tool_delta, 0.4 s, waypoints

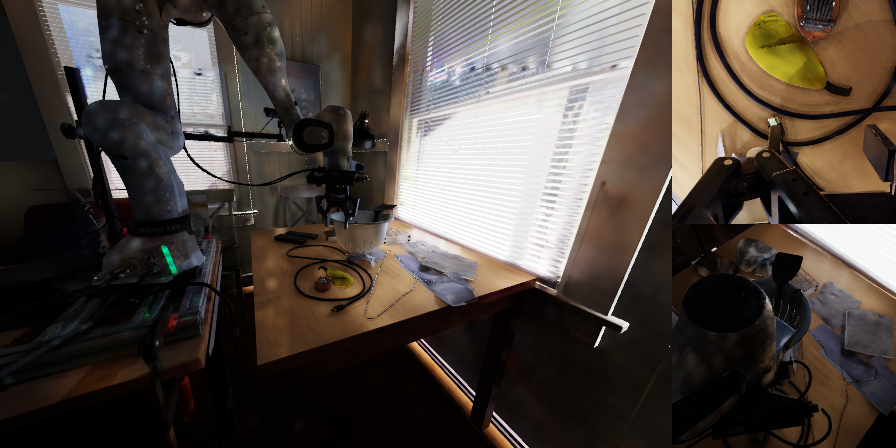R 2 207 690, -1 100 2, -96 -1 28, 61. Camera 387, 0 28 96, 100 0 0

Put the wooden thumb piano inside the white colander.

R581516545501502508501
